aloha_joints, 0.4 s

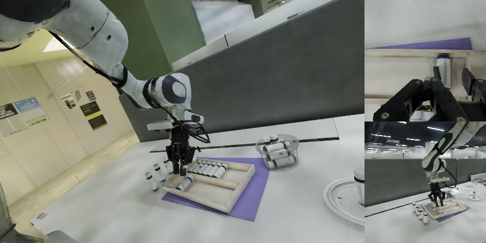R joints -3 49 9 -90 2 110 14, 554 76 68, -50 9 -86, 20 98 -1, 31. Camera 160 -340 374, 75 61 -24, 51 -78 -38
[-0.047, 0.847, 0.156, -1.567, 0.031, 1.920, 0.245, 0.37]

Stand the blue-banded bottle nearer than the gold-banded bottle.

[-0.043, 0.863, 0.149, -1.553, 0.039, 1.916, 0.236, 0.37]
